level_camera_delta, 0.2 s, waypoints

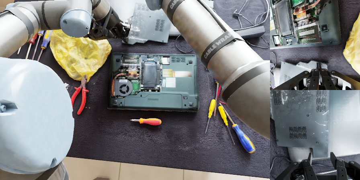R 146 649 548, 0 100 8, 18 -8 98, 52. L -68 678 431, 42 91 -8, -89 42 15, 1. Camera 702, -4 95 30, 100 4 0

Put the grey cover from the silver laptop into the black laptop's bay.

R500500500500500500499 L500500500500500500499
